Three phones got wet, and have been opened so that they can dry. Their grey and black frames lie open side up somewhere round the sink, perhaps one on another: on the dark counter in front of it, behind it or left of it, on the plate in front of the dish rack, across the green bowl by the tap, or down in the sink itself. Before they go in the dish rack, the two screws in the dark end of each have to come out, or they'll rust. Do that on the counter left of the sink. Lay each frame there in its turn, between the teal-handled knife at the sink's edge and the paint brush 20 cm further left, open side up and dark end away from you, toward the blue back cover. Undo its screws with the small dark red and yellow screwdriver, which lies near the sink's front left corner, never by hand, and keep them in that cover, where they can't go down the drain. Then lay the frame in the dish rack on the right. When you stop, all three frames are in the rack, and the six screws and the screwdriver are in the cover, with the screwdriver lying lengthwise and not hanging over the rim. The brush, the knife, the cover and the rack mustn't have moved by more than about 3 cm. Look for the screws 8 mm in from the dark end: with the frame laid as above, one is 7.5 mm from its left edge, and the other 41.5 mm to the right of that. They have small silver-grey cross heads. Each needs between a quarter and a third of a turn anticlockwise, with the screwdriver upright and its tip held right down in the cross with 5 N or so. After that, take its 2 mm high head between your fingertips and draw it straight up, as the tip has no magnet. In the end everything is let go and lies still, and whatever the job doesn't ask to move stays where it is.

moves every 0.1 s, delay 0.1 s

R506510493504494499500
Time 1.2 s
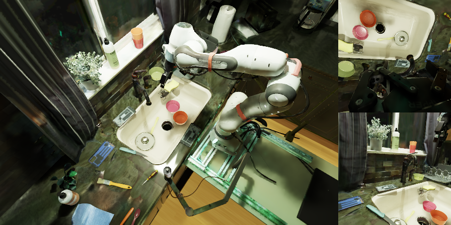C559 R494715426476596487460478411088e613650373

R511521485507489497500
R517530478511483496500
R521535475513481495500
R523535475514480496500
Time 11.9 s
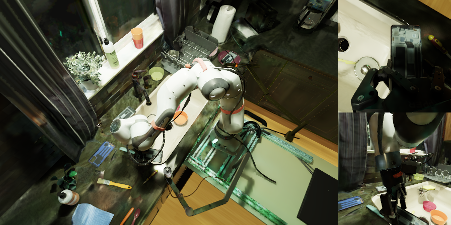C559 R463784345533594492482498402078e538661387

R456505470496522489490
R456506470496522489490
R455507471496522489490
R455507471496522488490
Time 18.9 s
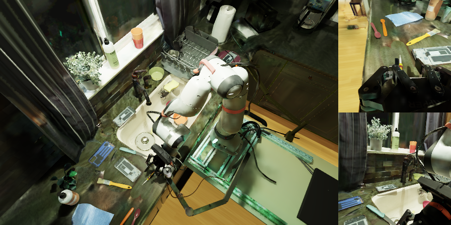C559 R469786316437549439431501572046e552652384

R524505508501503499500
R522504508
R520504508503499499500
R519504508503499499500
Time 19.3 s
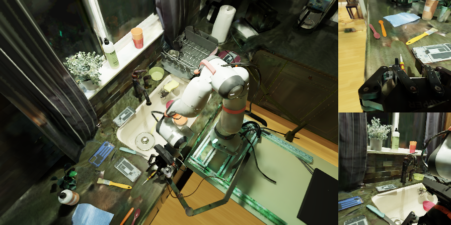C559 R470786317435547441433501574046e553652383

R519505507503499498500
R519505507503499498500
R517504506502499498500
R512502504
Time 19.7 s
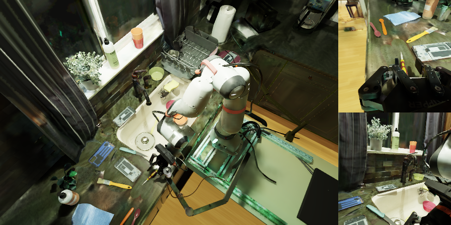C559 R473787318436549441433500574046e555651383

R507500502
R502499499
R500499498
R499500497
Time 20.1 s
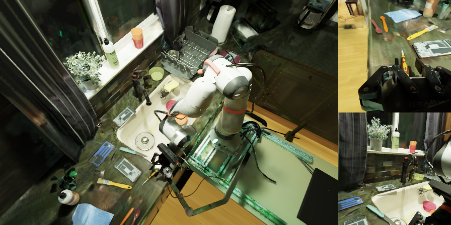C559 R475787319436550441432500574046e557650382

R499501497
R499501498
R499501498
hold
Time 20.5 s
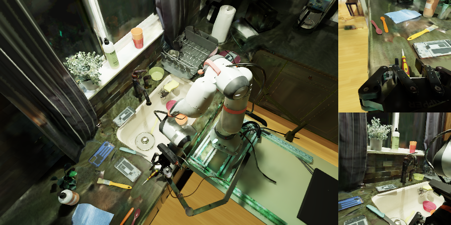C559 R475787319436550441433501574046e556651382

hold
R498501500
R498501500
R494507497
R491511496
R489515494
R490516496
R492518498
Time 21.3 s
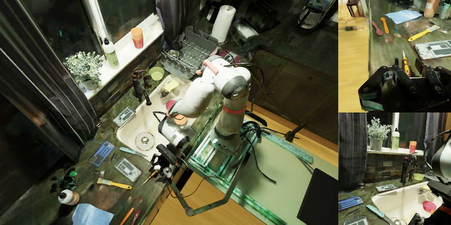C559 R474788317436549440432502574046e554652383

R494518500
R495518501
R495515501
R495514500
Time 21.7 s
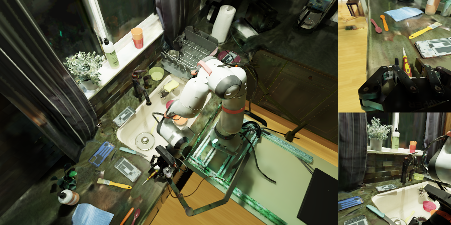C559 R473791317437550441432503574046e549654384

R496513500e485508499
R496512500e488507497
R497511500
R498508499
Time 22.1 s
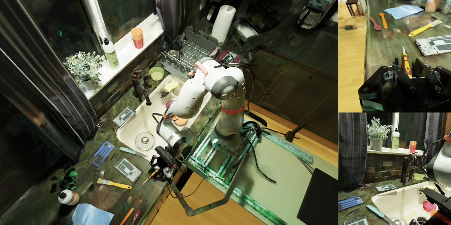C559 R473794317437550441433503574046e547655385

R497506500502500502500
R497505500502501502500
R497505501502501502500
R497505501
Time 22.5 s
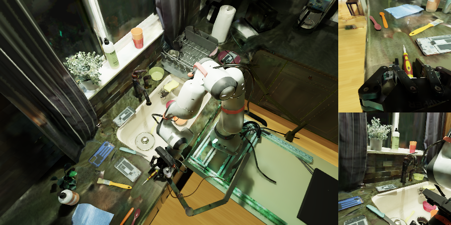C559 R473794317437550441433502574046e546656384

R498504501
R498503501
R499502500
hold
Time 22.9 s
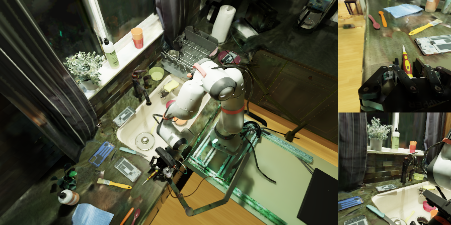C559 R472795317436550442433500574046e546656384

hold
hold
hold
R501501500500500500460
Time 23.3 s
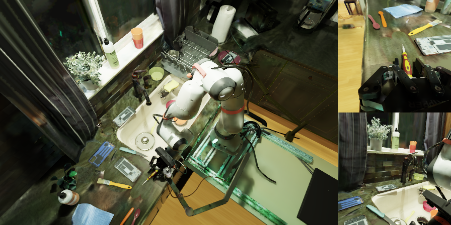C559 R472795317436550442433500574046e545656384

R501501500500500500460
R501501500500500500460
R501502501500500500467
R502502502500500499477
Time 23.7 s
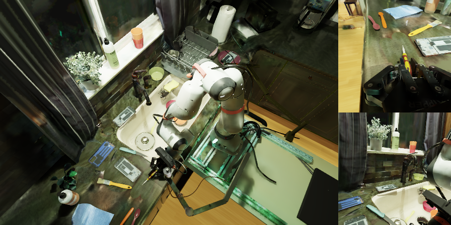C559 R472795316435549442433500574019e545656384

R502502501500499499481
R502502501500499499481
R502502501500499499481
R502502501
R502502501
R502502501
R502502501
R502502501
R502502501
